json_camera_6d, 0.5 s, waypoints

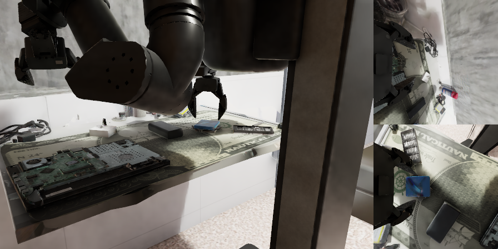R 77 -17 1038, -1 96 28, -94 -10 33, 88. L -354 -107 727, -30 38 88, 93 -11 36, 92. Camera 306, 0 -96 -27
{"right": {"position": [0.077, -0.017, 1.038], "rotation": [-0.347, 0.256, -0.902, -0.938, -0.101, 0.332], "gripper": 0.088}, "left": {"position": [-0.354, -0.107, 0.727], "rotation": [-0.230, -0.919, 0.319, 0.927, -0.107, 0.359], "gripper": 0.092}}

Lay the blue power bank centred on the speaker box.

{"right": {"position": [0.078, 0.006, 1.042], "rotation": [-0.346, 0.256, -0.903, -0.938, -0.095, 0.333], "gripper": 0.085}, "left": {"position": [-0.354, -0.107, 0.727], "rotation": [-0.230, -0.919, 0.319, 0.927, -0.107, 0.359], "gripper": 0.092}}
